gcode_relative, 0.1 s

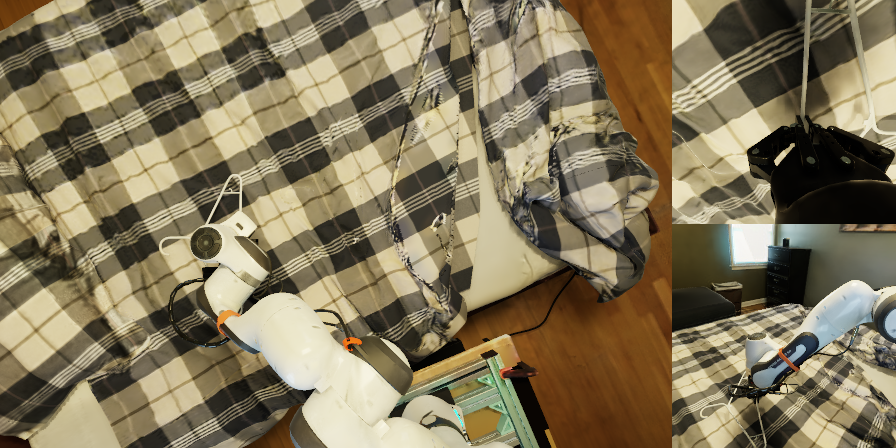R 626 311 30, -1 5 -100, 36 93 4, 7. Camera 536 47 1192, 4 -2 -100, -38 -93 0

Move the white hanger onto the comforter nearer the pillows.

G91 G1 X0.9 Y2.7 Z-4.9 A0.0 B0.0 C0.0 S0.0
